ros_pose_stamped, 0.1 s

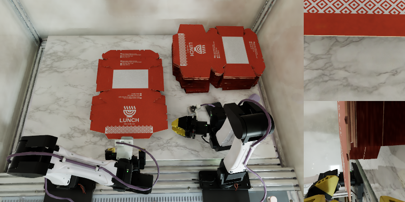R 209 -110 73, 13 98 -15, -3 -14 -99, 38. L 100 83 94, 74 -1 -67, -1 -100 0, 93. Camera -136 0 967, 46 -1 -89, 0 -100 2
right_pose: {position: {x: 0.2091, y: -0.1101, z: 0.0732}, orientation: {x: -0.755, y: 0.053, z: -0.042, w: 0.652}}
right_gripper: {position: 0.0377}
left_pose: {position: {x: 0.0996, y: 0.0830, z: 0.0937}, orientation: {x: 0.914, y: -0.003, z: 0.406, w: 0.004}}
left_gripper: {position: 0.0930}

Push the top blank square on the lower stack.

right_pose: {position: {x: 0.2250, y: -0.1270, z: 0.0632}, orientation: {x: -0.782, y: 0.155, z: -0.072, w: 0.599}}
right_gripper: {position: 0.0453}
left_pose: {position: {x: 0.1092, y: 0.0781, z: 0.0757}, orientation: {x: 0.947, y: -0.023, z: 0.321, w: 0.017}}
